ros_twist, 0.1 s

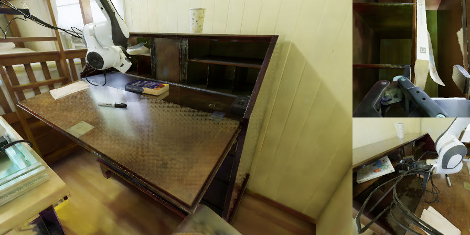R 700 123 155, 90 44 -1, 0 2 100, 62. Camera -6 -691 271, 73 50 -46, 57 -82 1

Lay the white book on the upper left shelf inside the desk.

twist: {linear: {x: 0.002, y: 0.000, z: 0.006}, angular: {x: -0.01, y: -0.03, z: 0.01}}
gripper: {position: 0.062}
